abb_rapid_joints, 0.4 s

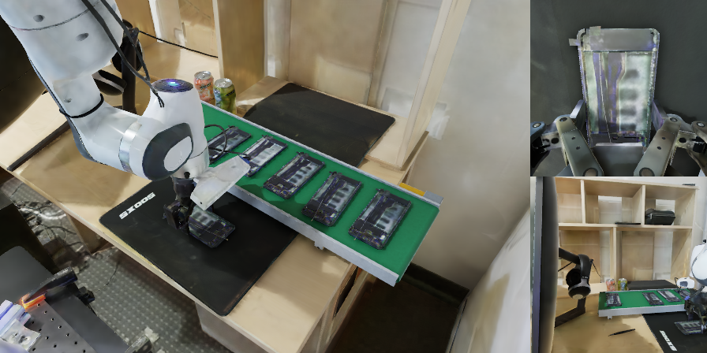R joints -16 23 12 -143 -16 165 -81, 456 -11 10, 0 0 -100, 100 -1 0, 76. Camera 102 -468 646, 60 44 -67, 59 -81 -1
MoveAbsJ [-16.4,22.8,11.9,-143.2,-15.9,164.7,-80.6], vmax, fine, tool0;
g_MoveTo 75.6;

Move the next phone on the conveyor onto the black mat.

MoveAbsJ [-16.3,22.9,11.9,-143.1,-16.0,164.7,-80.4], vmax, fine, tool0;
g_MoveTo 88.4;
